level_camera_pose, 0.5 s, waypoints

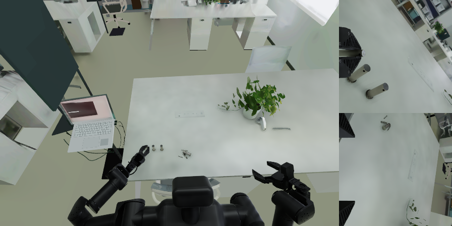R 501 962 385, -34 59 73, 91 0 42, 108. L -207 1143 609, 29 41 86, 73 49 -48, 13. Camera 1234, -2 77 64, 100 3 0
R625741346466559573591500542108 L448786402529541586573549452013

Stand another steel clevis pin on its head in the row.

L427789405533519592594504465000
